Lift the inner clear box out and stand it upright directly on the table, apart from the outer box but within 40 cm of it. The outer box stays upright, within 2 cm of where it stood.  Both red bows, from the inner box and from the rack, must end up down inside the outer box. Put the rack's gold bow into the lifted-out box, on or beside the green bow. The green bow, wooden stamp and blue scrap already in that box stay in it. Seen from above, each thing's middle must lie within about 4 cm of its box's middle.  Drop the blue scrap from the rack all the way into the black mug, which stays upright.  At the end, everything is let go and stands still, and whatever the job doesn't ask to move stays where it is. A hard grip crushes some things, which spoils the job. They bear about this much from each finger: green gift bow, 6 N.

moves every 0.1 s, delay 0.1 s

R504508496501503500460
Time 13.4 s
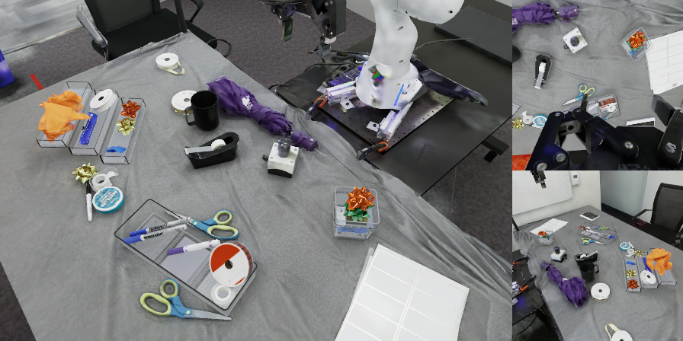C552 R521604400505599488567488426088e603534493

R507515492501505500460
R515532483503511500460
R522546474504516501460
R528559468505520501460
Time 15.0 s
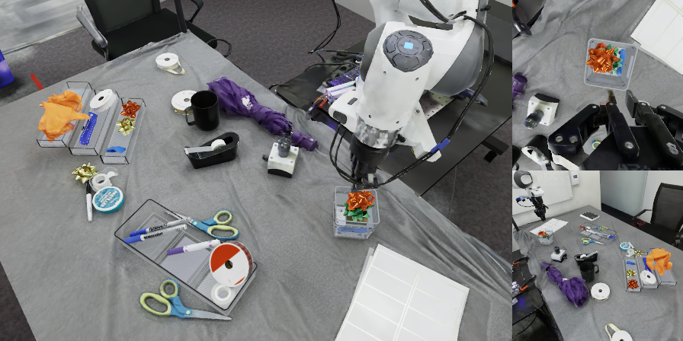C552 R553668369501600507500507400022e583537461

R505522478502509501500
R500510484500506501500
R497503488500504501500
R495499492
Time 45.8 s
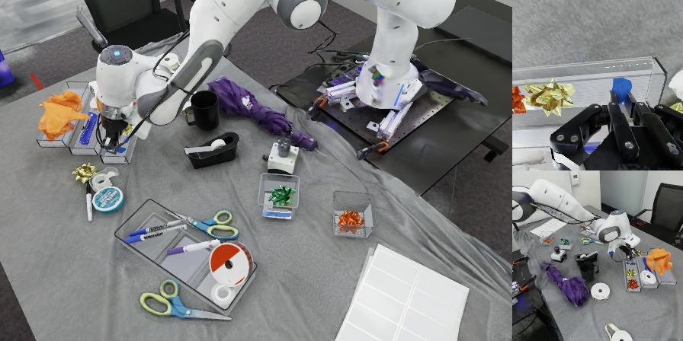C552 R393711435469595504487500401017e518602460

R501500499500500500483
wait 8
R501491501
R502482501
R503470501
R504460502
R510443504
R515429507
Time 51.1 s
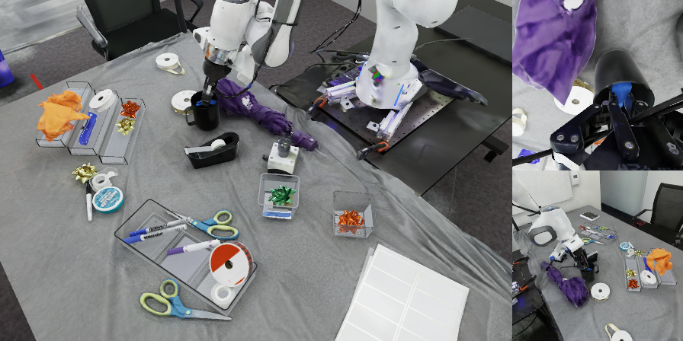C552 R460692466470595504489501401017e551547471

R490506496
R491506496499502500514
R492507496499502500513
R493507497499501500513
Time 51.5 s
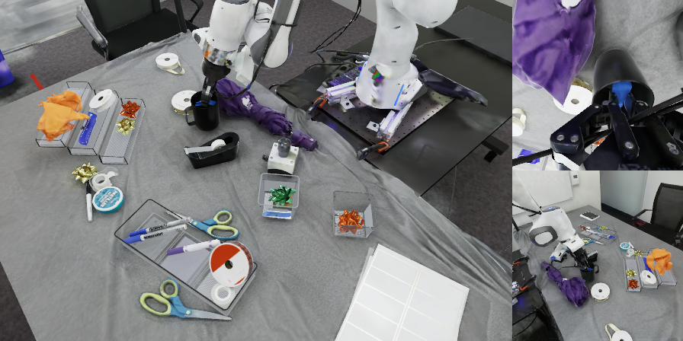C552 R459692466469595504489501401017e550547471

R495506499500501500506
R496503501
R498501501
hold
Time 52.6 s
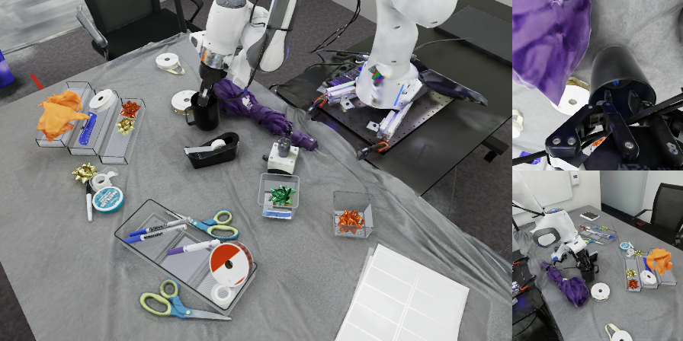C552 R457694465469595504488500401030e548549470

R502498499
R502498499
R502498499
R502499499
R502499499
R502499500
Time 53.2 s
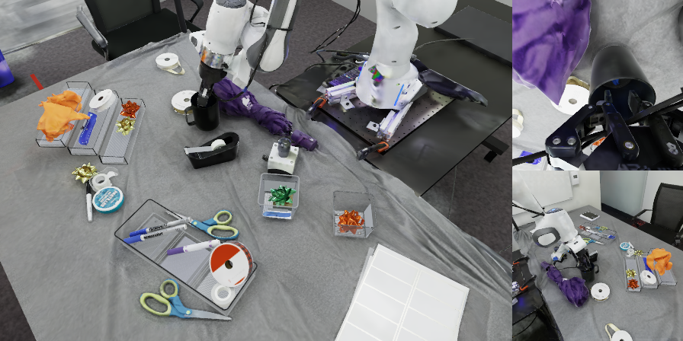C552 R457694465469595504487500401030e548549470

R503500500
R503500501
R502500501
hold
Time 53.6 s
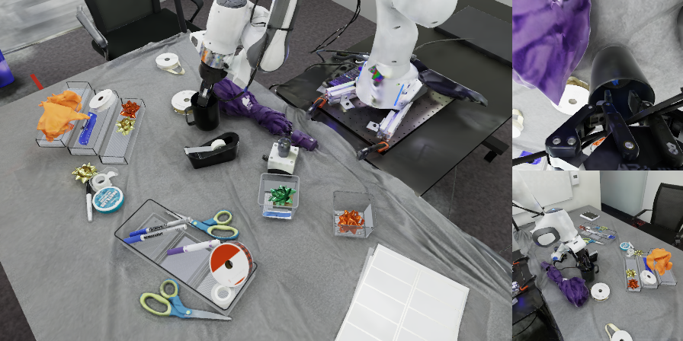C552 R457694465469595504487500401030e548549470

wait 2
R501492500
R502483500
R502472500
R504464500
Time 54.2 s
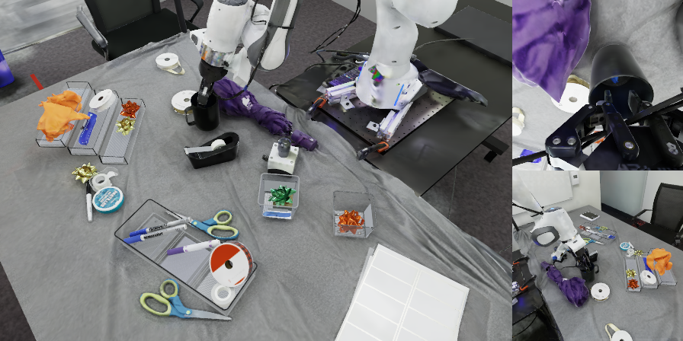C552 R457692465468595504487500401030e550547471

R490456499500499498540
R476451497500497496540
R451463494501496495540
R428477492500494493531
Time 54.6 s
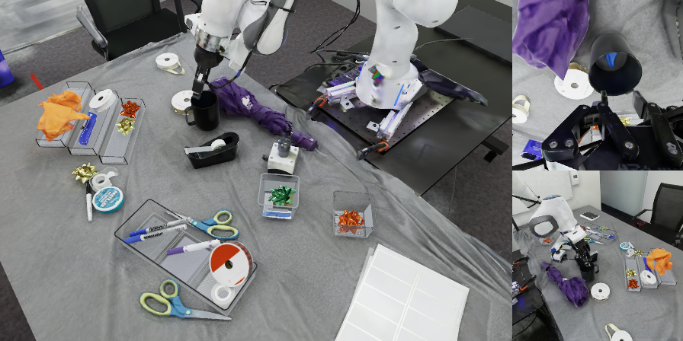C552 R454679465469595504487500401046e556543473

R413494489500493492522
R404508487500493492514
R399517485500493492505
R397522483499493491500
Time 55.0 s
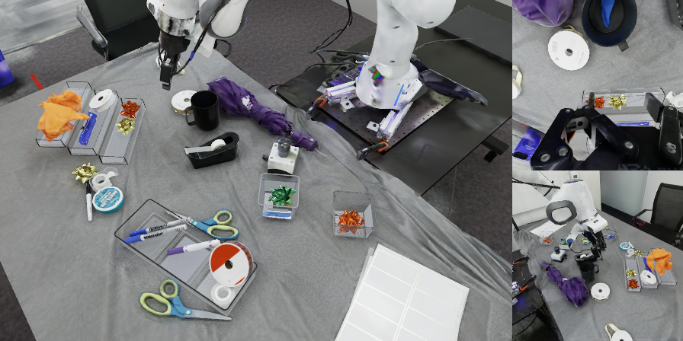C552 R434671463474597503491501400072e549548473

R398533482499492491500
R402541483498492491500
R425538486497493494500
R437551487497495497500
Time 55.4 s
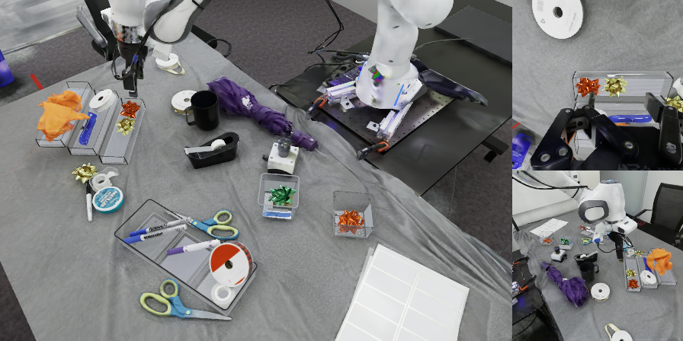C552 R413675461482598504495503400072e533562471

R451563488496496499500
R468569490496497498500
R478571492496497498500
R484556494496498499500
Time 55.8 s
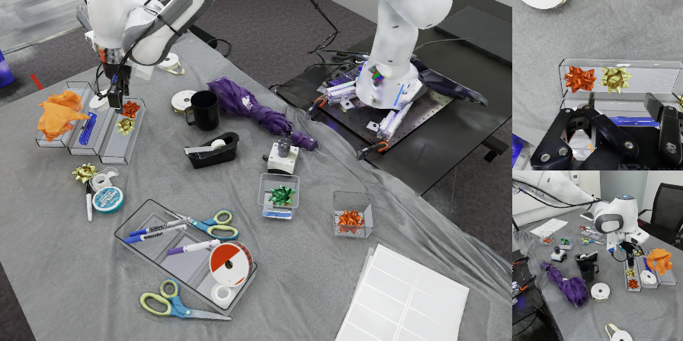C552 R400691459484599504498503400072e521582470

R486540494496498500500
R487523494496498501500
R488513494496498501500
R489508494496498501500
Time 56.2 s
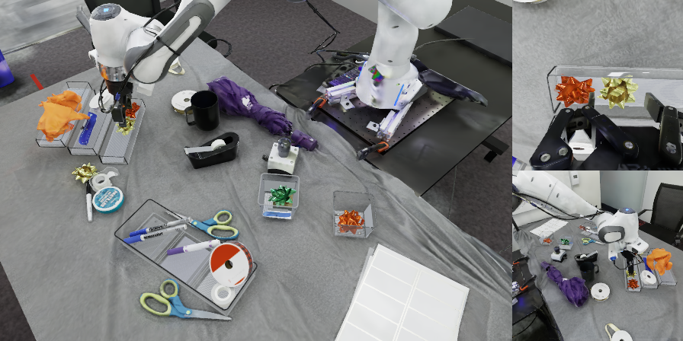C552 R399702459486599504498504400072e518591470

R491508495496498501500
R493509495496498501500
R494511496496498500500
R494510497497498500500
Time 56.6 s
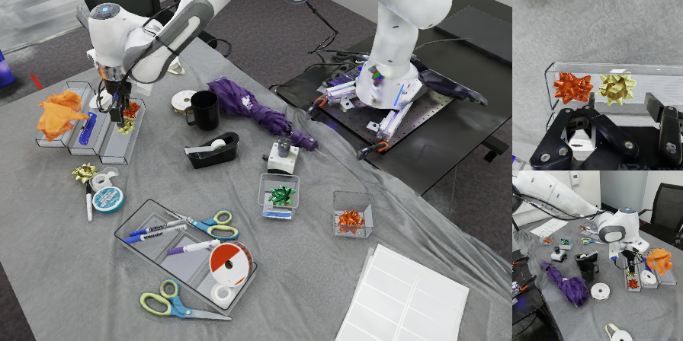C552 R398702458485599503499503400072e517592470

R494507498
R496504499
R498500498
R500498498
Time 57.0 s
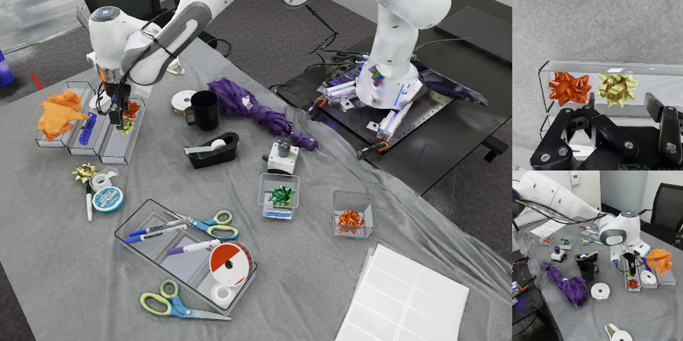C552 R396705458485599500500500400072e516595471

R501498499
R502498500
R503499501
R503500501
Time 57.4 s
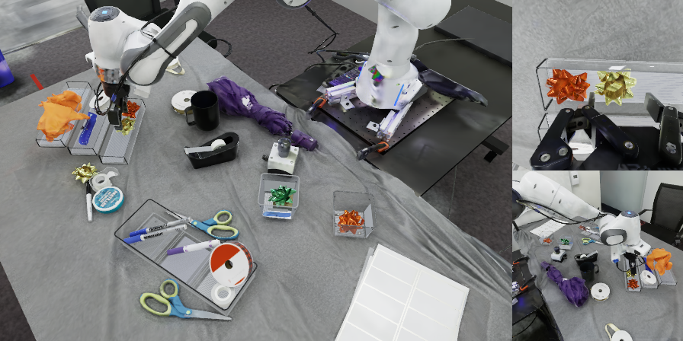C552 R396704457484599500500500400072e516596471

R503500501
R503499501
R503500501
R503500501
R503505501
R503510501
R503515501
R502520501
R500519500
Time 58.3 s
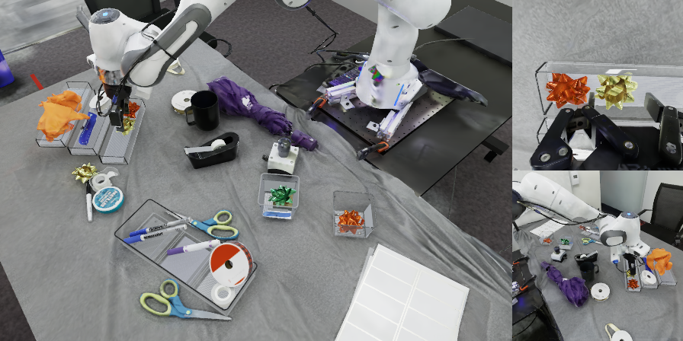C552 R397706458486599500500500400072e516597471

R498517500
R495510499
R493505499499500503500
R491502498499500504500
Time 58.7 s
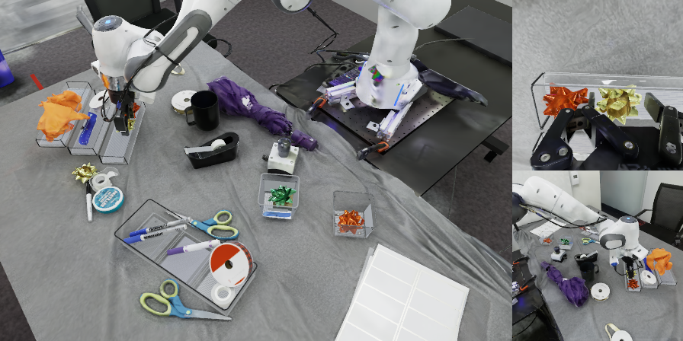C552 R399711458488599501500501400072e516598471

R491501498499500504500
R492502499500500503500
R493502499
R494502499500500502460
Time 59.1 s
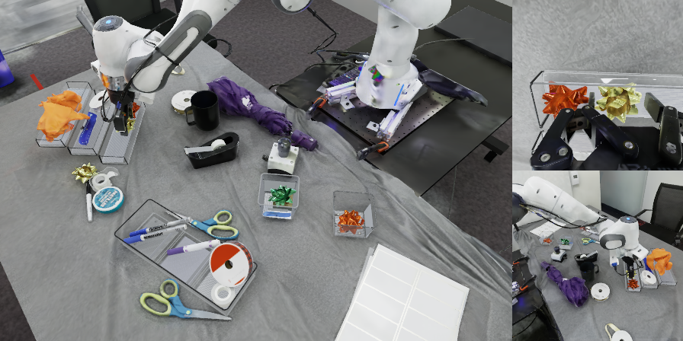C552 R398711458486599500500500400072e516599471

R495502499500500502460
R496501499500500501460
R498501500500500501460
R499500500500501500460
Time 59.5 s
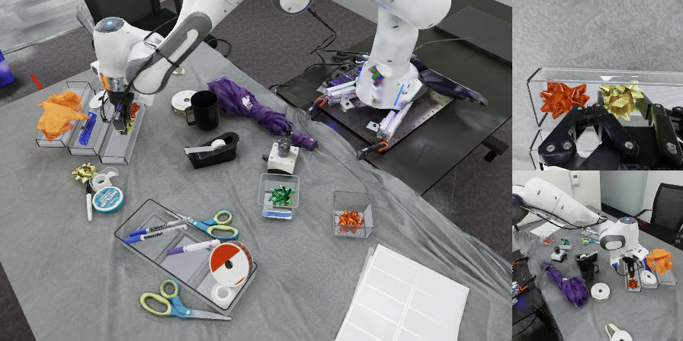C552 R397711458485599500500500400051e515600471

R500500500500501500460
R500500500500501500465
R501499500500500500465
R501499501500500500465
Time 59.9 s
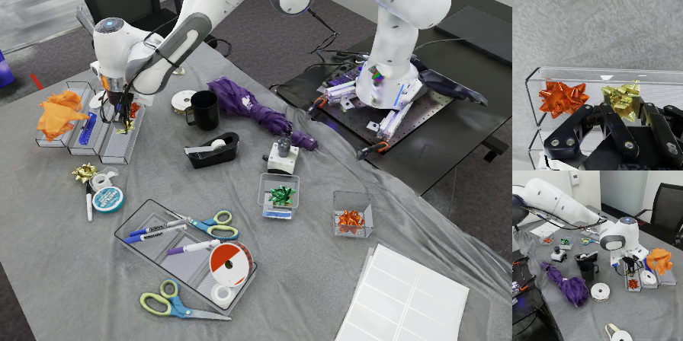C552 R396711457484599500500500400035e515600471

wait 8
R503491501
R504482501
R505471501
R508462501
R510445501
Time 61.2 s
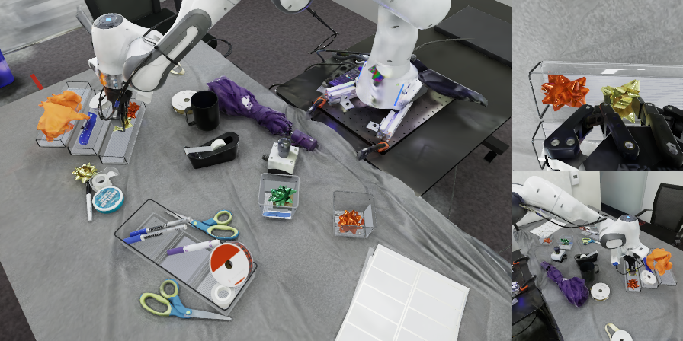C552 R395707457483598500500500400035e516597471

R513432500
R528425493501500496490
R543423485501500495490
R565442473501500493490
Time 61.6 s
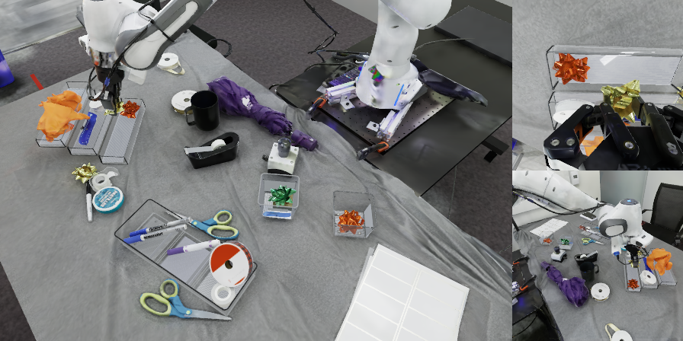C552 R394692457481598499500499400035e518588471

R582462464502500493490
R594482460502501492490
R598494460502502493490
R596498462502502495490
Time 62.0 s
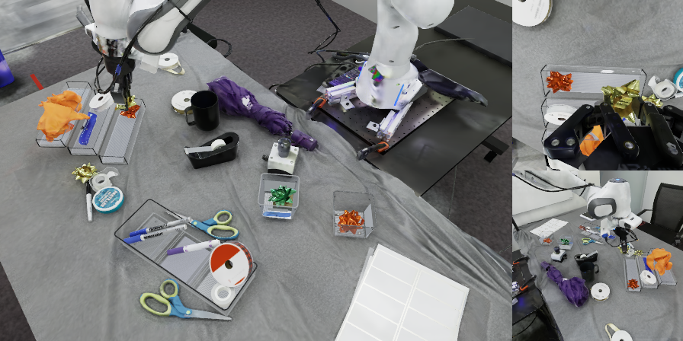C552 R412677444486599498502498400035e530568467

R594499464502502496490
R593497466503502497490
R591495466503501498490
R589494466503501498490
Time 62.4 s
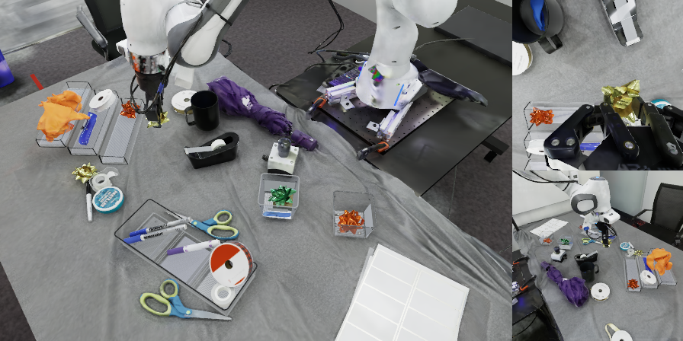C552 R436678429491600497501498400035e542556463

R588493465503501498490
R586493465503501498490
R585493464
R583494463502500499490
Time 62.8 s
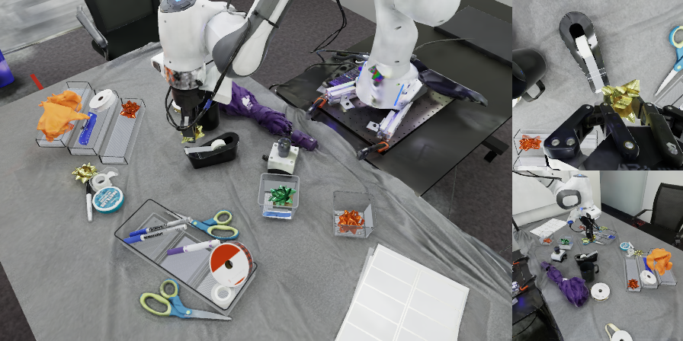C552 R460678415495600498500498400035e553548461

R583494463502500499490
R582494463502501499490
R580494464502501499490
R579498464
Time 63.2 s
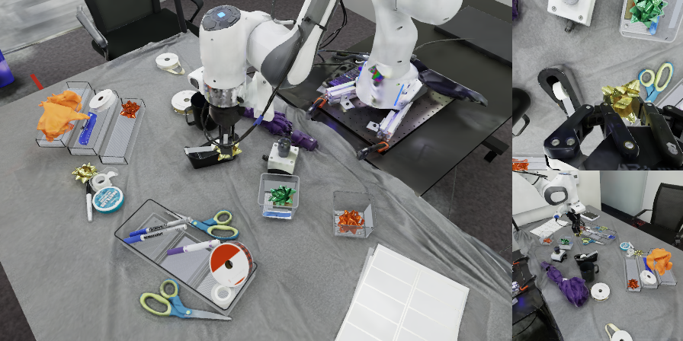C552 R485677401498600499501499400034e563544460

R577501464502500499490
R563518471
R549533478
R528539490
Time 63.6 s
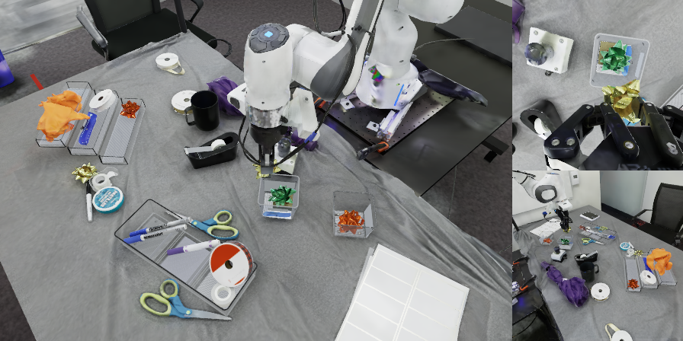C552 R507679389501600499501499400034e569542458

R513542497
R503537500
R499531500
R499524499
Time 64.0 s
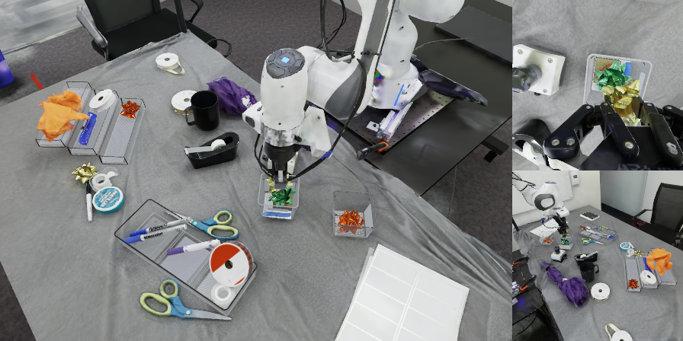C552 R512690388501600499501499400034e567544453

R498519499
R498512498
R497507498
R497503498
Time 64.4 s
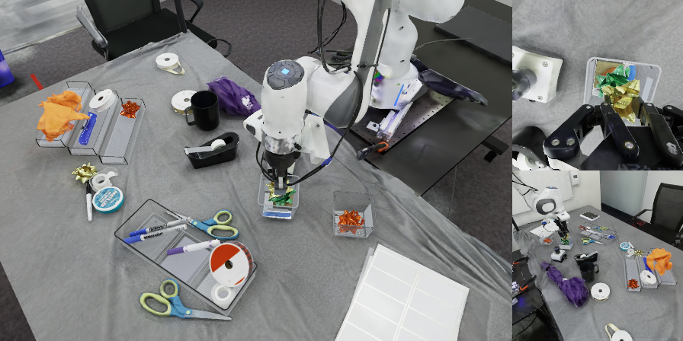C552 R513696388501600499500499400034e564547450

R497501497
R497501497501500501540
R497501497501500501540
R497501498501500501540
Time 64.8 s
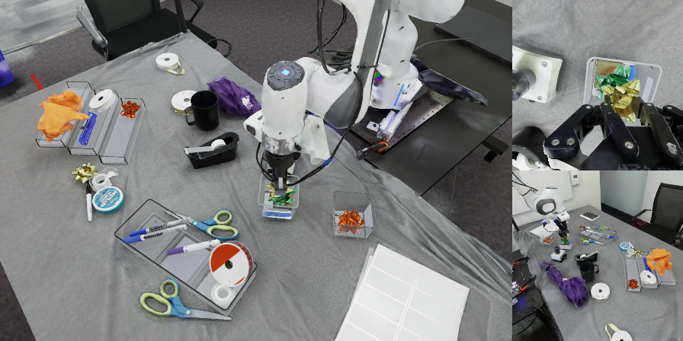C552 R513696388501600499501499400038e564547450

R498502498501500501540
R499502499501500500533
R500501499500500500524
R501501499500500499516
